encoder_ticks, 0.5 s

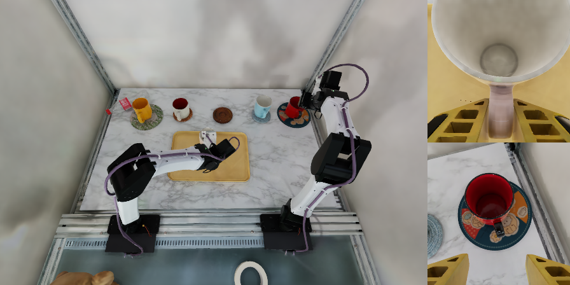R joints -15 105 93 -38 0 0, 477 -447 193, 60 -19 -77, -29 -96 1, 45. L joints -57 109 70 -29 -38 -54, 307 8 73, 68 7 -73, 9 -100 -1, 14. Camera -109 -6 852, 50 -1 -86, -1 -100 1
1875,3248,3111,1611,2051,2046,45,1399,3290,2850,1722,1610,1431,14

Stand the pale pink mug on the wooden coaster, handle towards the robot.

1875,3248,3110,1611,2051,2046,46,1400,3255,2917,1616,1610,1432,1
